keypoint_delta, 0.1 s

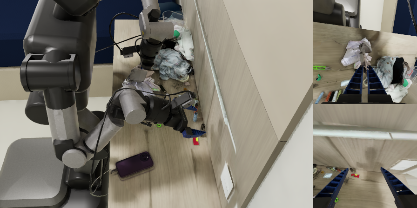R 151 888 657, 82 54 18, 21 1 -98, 102. L -66 981 1047, -25 93 26, -14 -30 95, 10. Camera 1149, 0 77 64, 100 0 0

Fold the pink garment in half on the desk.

L501508483505501501502496521
